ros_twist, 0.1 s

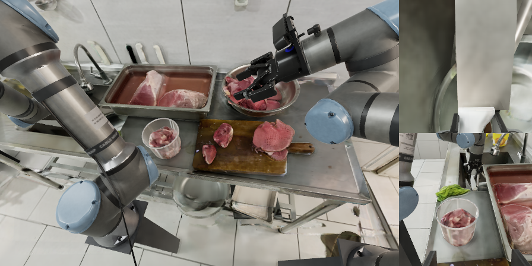R 352 30 580, 0 84 -55, 100 0 0, 76. L 397 775 219, -9 4 -99, 99 15 -9, 36. Camera -51 21 919, 56 19 -81, 20 -98 -10

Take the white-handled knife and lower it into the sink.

right_twist: {linear: {x: 0.000, y: 0.000, z: 0.000}, angular: {x: 0.00, y: 0.00, z: 0.00}}
right_gripper: {position: 0.076}
left_twist: {linear: {x: -0.018, y: -0.049, z: -0.134}, angular: {x: 0.04, y: 0.02, z: 0.07}}
left_gripper: {position: 0.001}
